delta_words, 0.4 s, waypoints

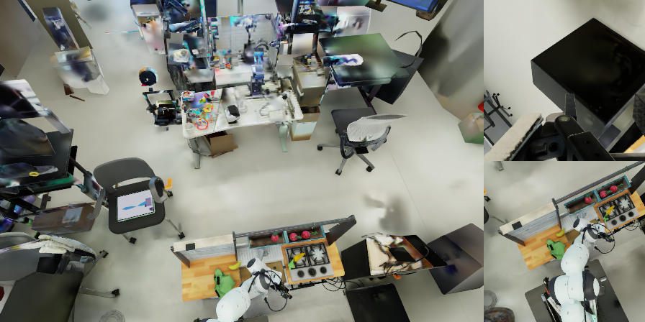R 285 1692 46, 68 58 -44, -17 71 68, 46. Camera 1851, 0 86 50, 100 0 0

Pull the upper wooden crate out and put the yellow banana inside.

R left 73 up 27 near 1 tipnear 28 ccw 27 tipleft 4 close 1
